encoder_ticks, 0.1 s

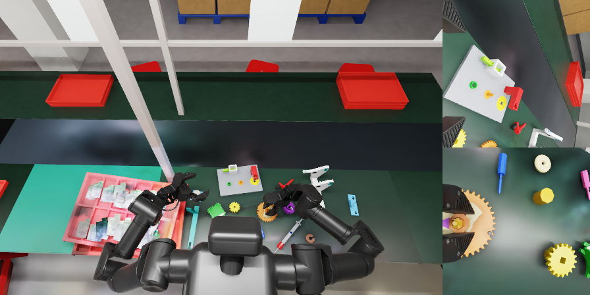R joints -16 -63 38 -122 7 26 76, 331 -192 33, -11 33 -94, 95 31 0, 27. L joints 9 47 6 -138 38 52 -26, 421 137 173, 55 -65 -53, -77 -64 0, 108. Camera -89 12 1319, 53 3 -85, 3 -100 -2
1860,1334,2477,654,2132,2347,2917,27,2151,2583,2116,474,2480,2643,1755,108

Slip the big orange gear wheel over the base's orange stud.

1859,1327,2470,644,2125,2354,2921,0,2151,2583,2116,474,2480,2643,1755,108
